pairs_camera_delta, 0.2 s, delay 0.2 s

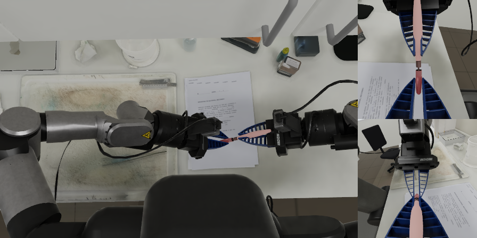R 176 48 962, -92 12 37, 2 -94 35, 8. L 125 62 1001, 85 19 49, -1 94 -35, 12. Camera 1120, 0 -18 -98

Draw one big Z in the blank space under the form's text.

R: position x=-5 y=+1 z=+5 rotation rx=+0.1 ry=+0.2 rz=+0.1 grip=-8 | L: position x=+6 y=-3 z=-6 rotation rx=+0.4 ry=+0.1 rz=+0.2 grip=-12
